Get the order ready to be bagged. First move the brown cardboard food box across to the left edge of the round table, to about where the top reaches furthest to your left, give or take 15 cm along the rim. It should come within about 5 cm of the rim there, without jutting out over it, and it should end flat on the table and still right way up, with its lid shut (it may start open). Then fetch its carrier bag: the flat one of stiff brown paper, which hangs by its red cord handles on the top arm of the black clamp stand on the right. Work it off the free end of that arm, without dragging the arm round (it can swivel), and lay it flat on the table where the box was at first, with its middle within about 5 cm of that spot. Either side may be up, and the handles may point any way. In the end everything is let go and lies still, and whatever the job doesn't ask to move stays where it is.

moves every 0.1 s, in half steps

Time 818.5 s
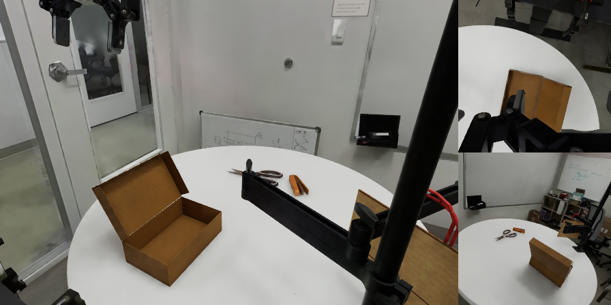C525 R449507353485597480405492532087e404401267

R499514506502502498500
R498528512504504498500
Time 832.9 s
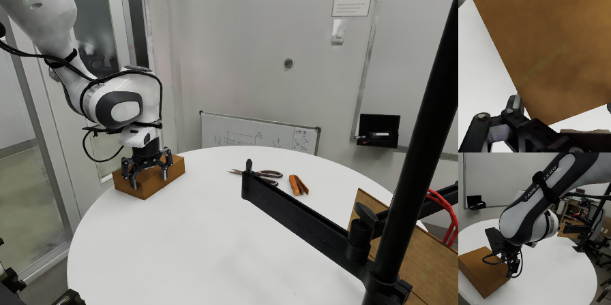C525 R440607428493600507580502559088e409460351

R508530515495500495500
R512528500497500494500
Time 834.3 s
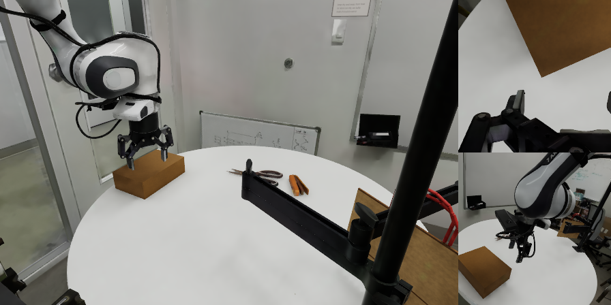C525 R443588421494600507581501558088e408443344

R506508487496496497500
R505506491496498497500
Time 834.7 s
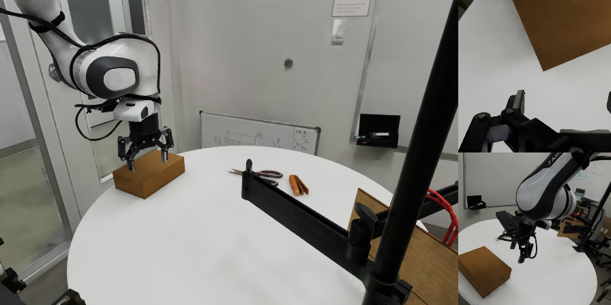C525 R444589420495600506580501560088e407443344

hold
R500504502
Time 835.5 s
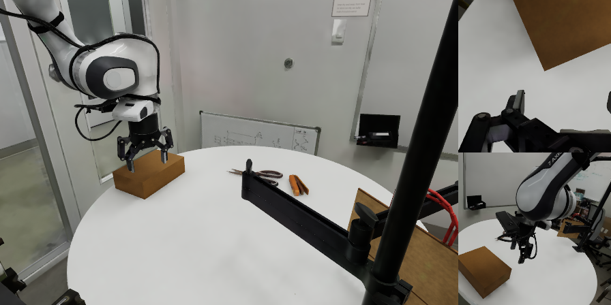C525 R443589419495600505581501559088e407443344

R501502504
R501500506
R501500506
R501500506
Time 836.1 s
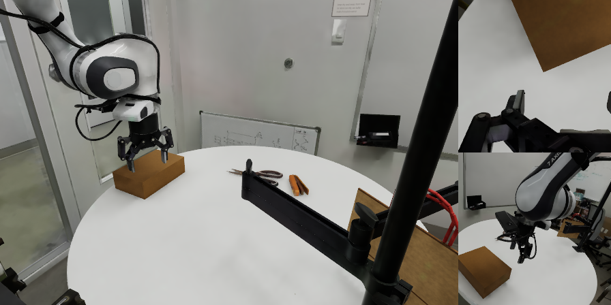C525 R443589420496600505581501559088e407443344

hold
hold
hold
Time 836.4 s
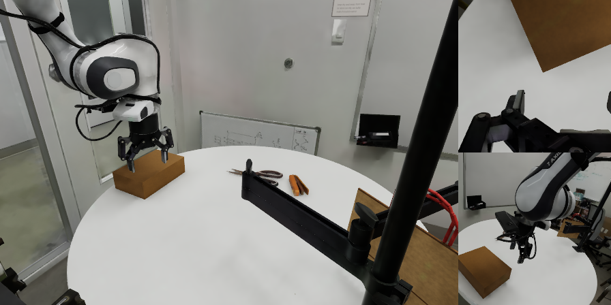C525 R443589420496600505581501559088e407444344

R515496492500500500460
R529490486500500500460
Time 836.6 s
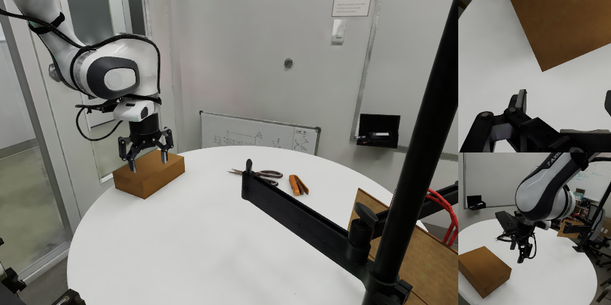C525 R444589420496600505581500559079e407443344

R566474467500502500464
R597462451498504500474
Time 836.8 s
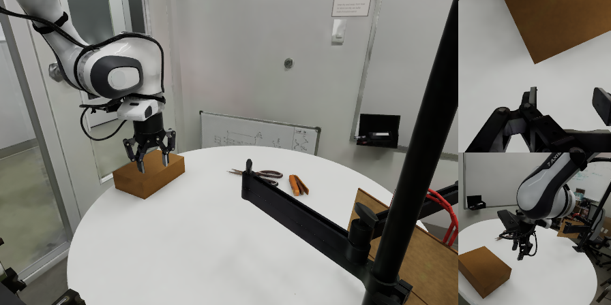C525 R449588419498600505582499558058e408443344

R623448434498504502485
R635434422499502504495
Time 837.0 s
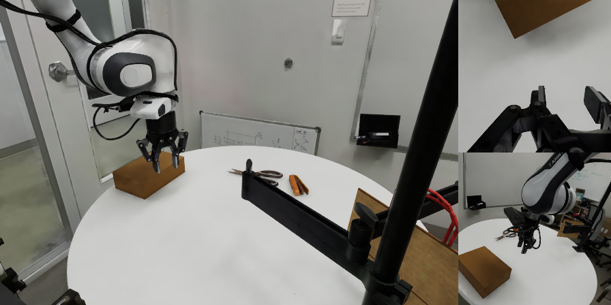C525 R460586415499600504583498556048e411442343

R637426416499502506500
R632422415501502506500
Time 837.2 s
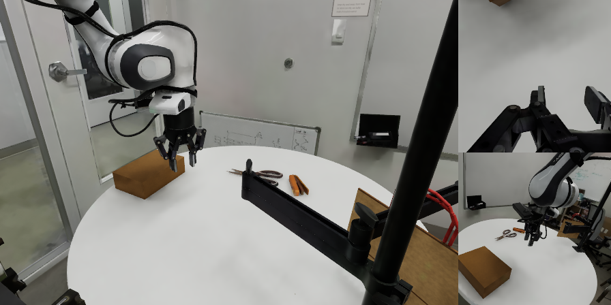C525 R472582410499600503584499554048e416440341

R626422415501502506500
R623424418501502504500
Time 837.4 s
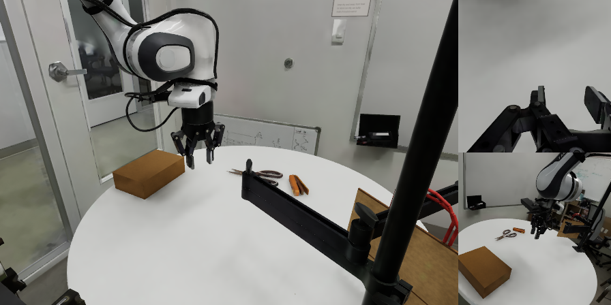C525 R484577404500600503585499553048e421438338

R621428418501502504500
R619430422
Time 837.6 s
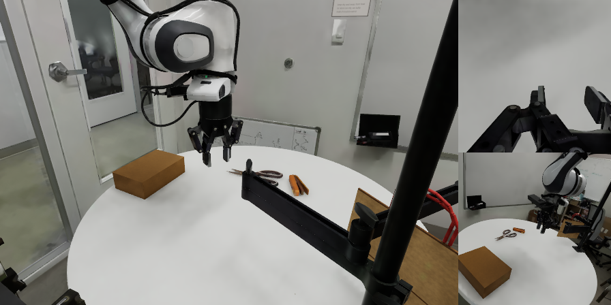C525 R495572398500600502586499551048e425435336

R622432426501502506500
R626432430
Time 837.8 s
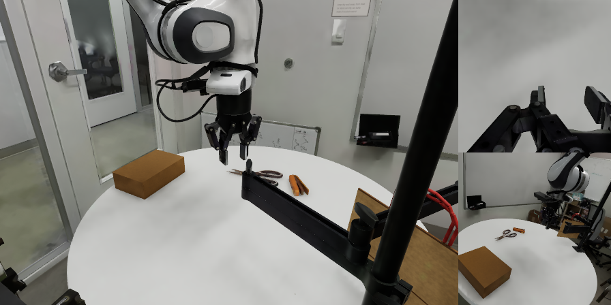C525 R505568392500600501587499550048e429434333

R631432433502502504500
R633434435502502504500
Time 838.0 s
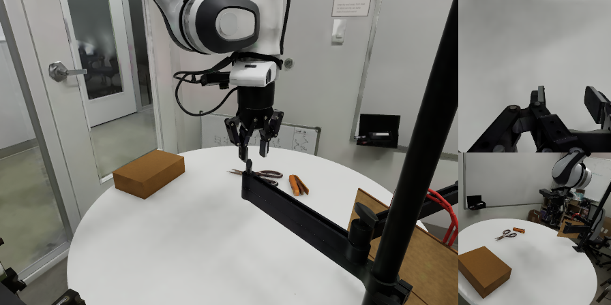C525 R516563387500600501588500548048e433434331

R633438435
R633442433502500504500
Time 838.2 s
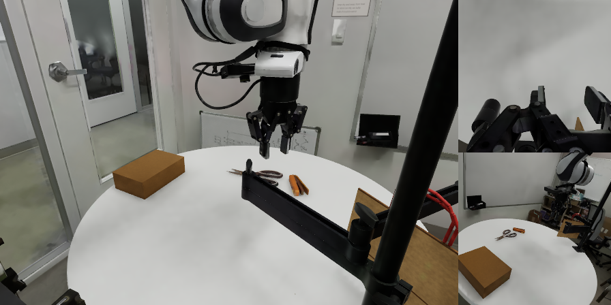C525 R526559381500600501588500547048e437434329

R632458425500500502500
R631474419500500502500
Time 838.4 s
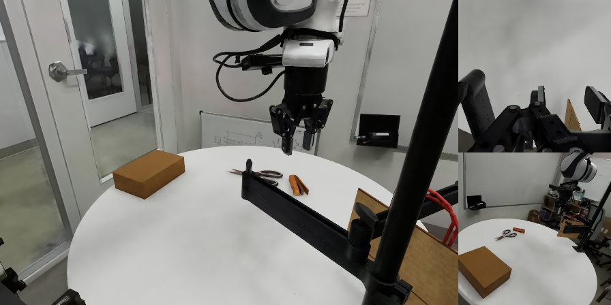C525 R536554375500600501589500545048e441434326

R625498408500500502500
R622514400500500502500
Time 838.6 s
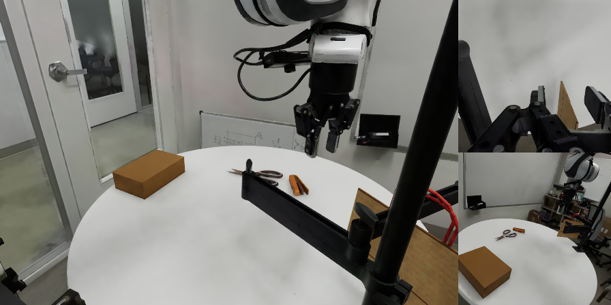C525 R545553367500600500590500544048e446436324

R611524403
R600526411500498502500
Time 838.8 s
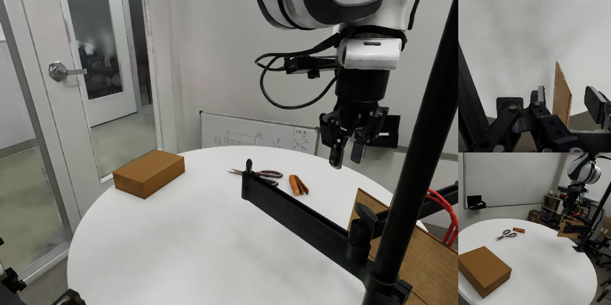C525 R554554359500600499590500543048e451439322

R573522438
R552516463
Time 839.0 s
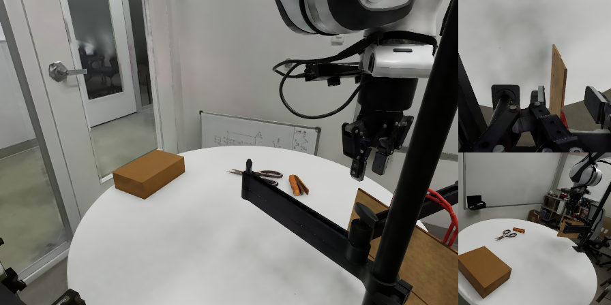C525 R560556352500600498591501542048e455441321

R527510491504496501500
R513506506506496501500
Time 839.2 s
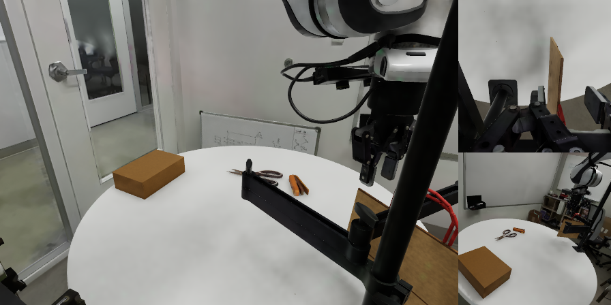C525 R562556350500600498591501542048e456442321

R503504512506496501500
R502502512506496503500
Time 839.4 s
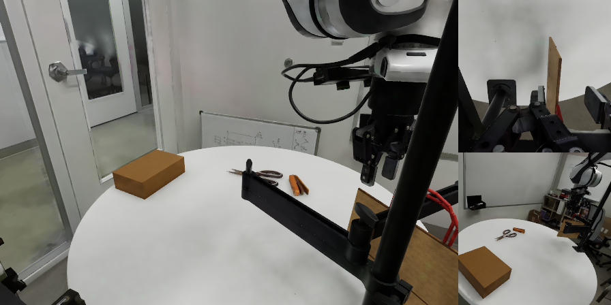C525 R562556351501600498591500542048e456443321

R499502510506496503500
R499502508506496503500
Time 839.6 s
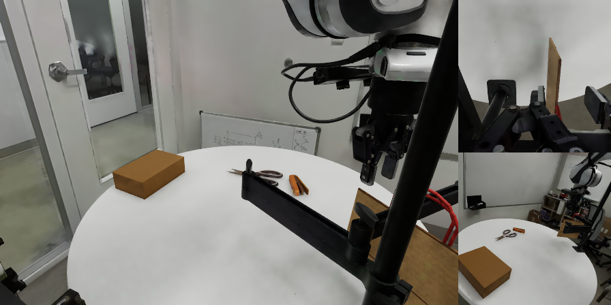C525 R562556351500600498590501543048e456443321

R501504508506498503500
R501504504
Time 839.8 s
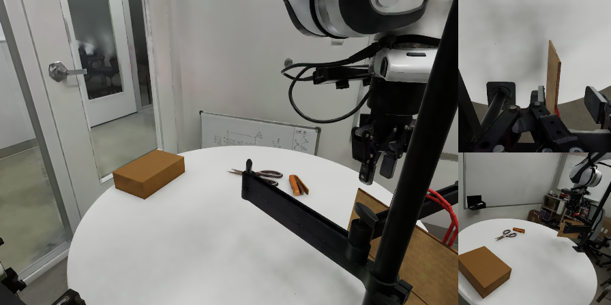C525 R562557352500600499590501543048e457443321

hold
hold
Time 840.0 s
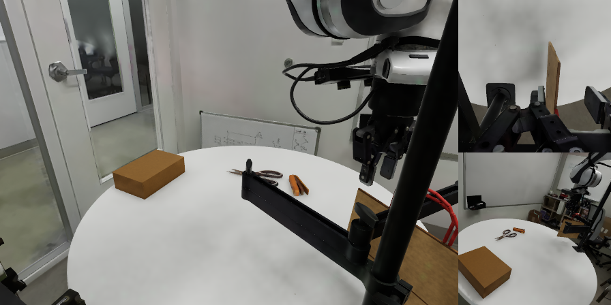C525 R562557352499600500590501544048e457443320

hold
hold
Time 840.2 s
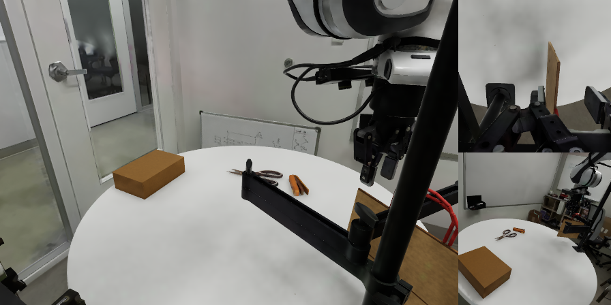C525 R562557352499600501590501544048e457443320

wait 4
R500510500500500500492
R498522500500500500492
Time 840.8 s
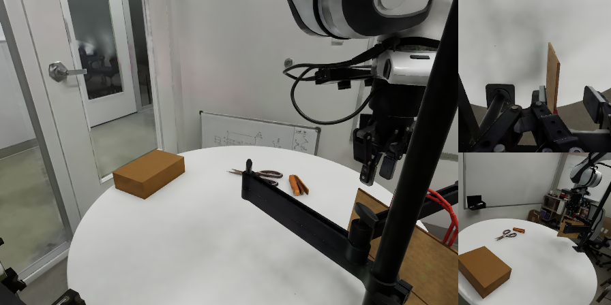C525 R562557352499600501590501544043e457444320

R498550502502500500494
R498574502
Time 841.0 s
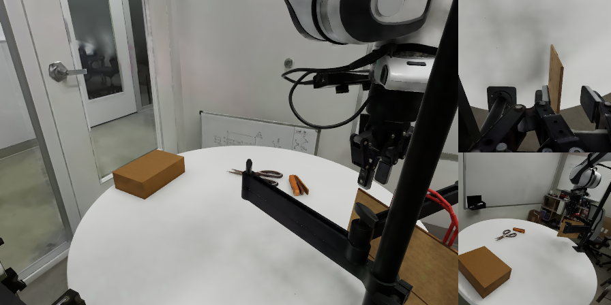C525 R561560352497600501590502543040e458445320

R502582502504500498486
R508580501501500496486
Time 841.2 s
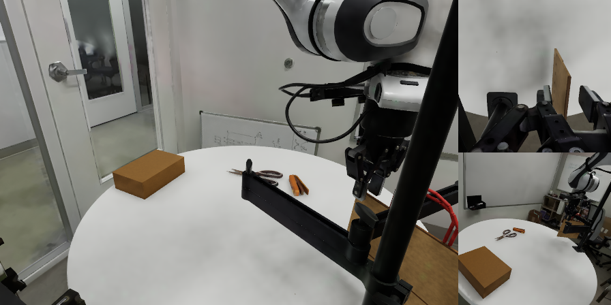C525 R560566352496600501590503543031e459447321

R512558500501500496490
R516538502
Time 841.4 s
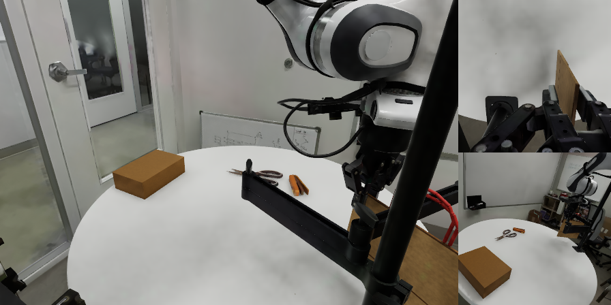C525 R559572352496600501590503543026e460450322

R517518504503500494474
R517504504503500494474
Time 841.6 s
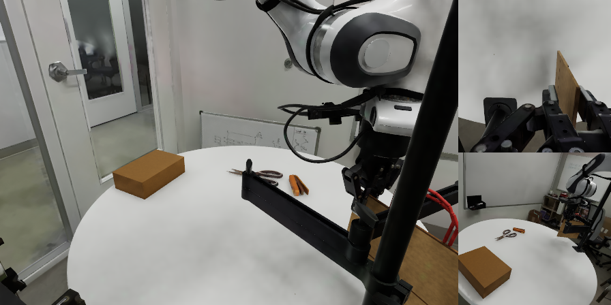C525 R560573352496600501590503543020e461451322

R515500504503500494474
R512498502501500494484
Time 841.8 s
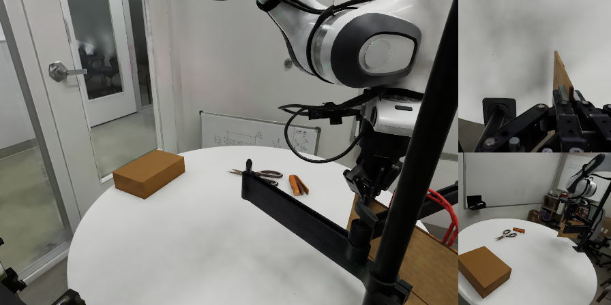C525 R560573352496600501590503543005e461451322

R512500502501498496495
R510500501
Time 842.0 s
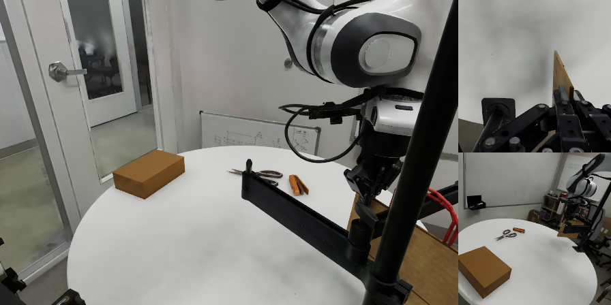C525 R560573353497600502590502543004e461451322

R508500501
R506502499
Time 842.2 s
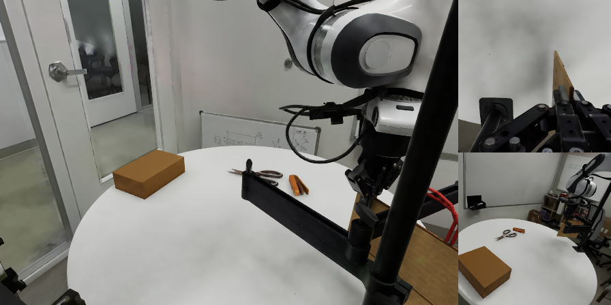C525 R561573353498600502590501543004e461452322

hold
hold
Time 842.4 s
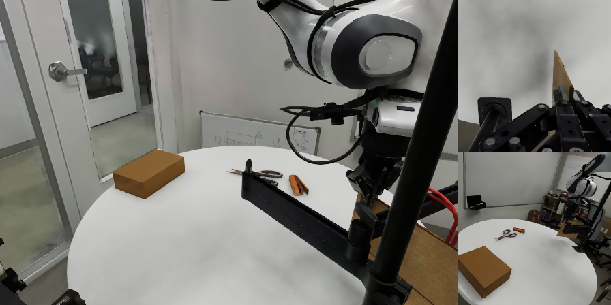C525 R561573353498600502590501544004e461452321

hold
R504490501501500494496
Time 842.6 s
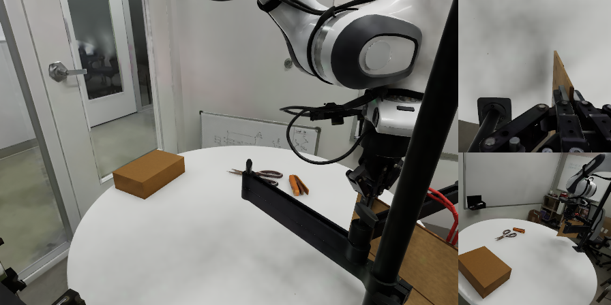C525 R562573353499600502590500544004e461452321

R508480503505500489496
R528476515508500483496
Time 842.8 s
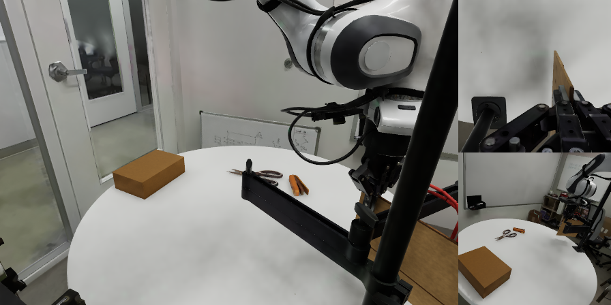C525 R564572353502600503590496544004e461452321

R541474525511502478496
R557478535513502478496
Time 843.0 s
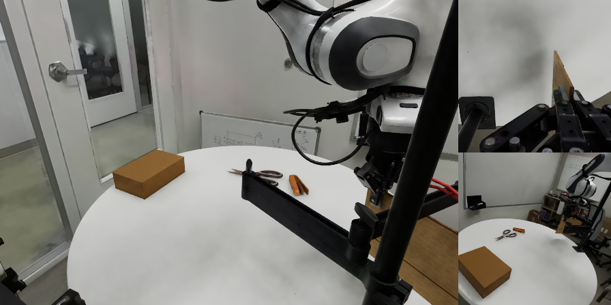C525 R568571355508599506589490543004e461452322

R568482540515500478496
R556490531512500484496
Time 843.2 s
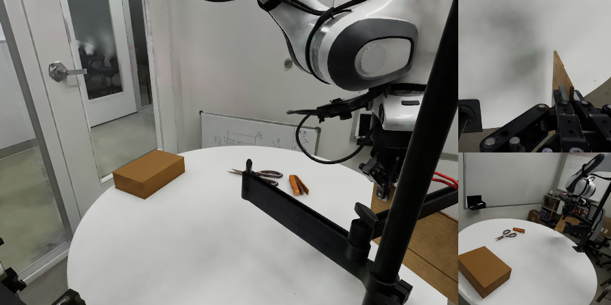C525 R572569358514599509589483543004e462452321

R567496534512500482496
R575500539512500480496
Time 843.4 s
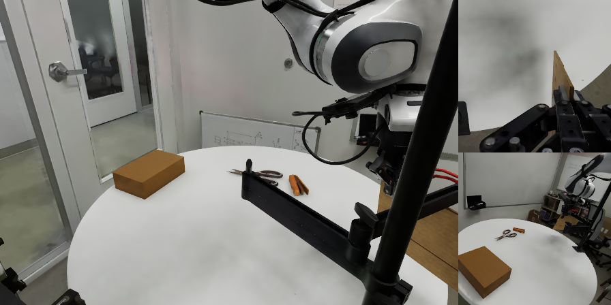C525 R577568360518598512588478542004e463454321

R563502534510500483496
R570502540510500483496
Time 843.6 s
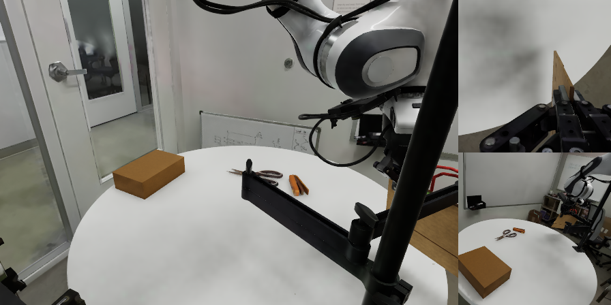C525 R581568362523596514587473542004e465457321

R576500545512500480496
R566500540510500483496
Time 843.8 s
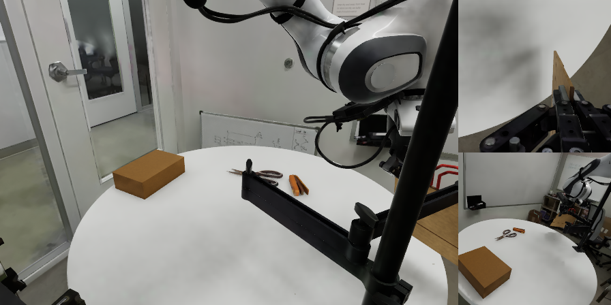C525 R586568365527595517586468541004e466461320

R568494540510500483496
R563492536510500483496
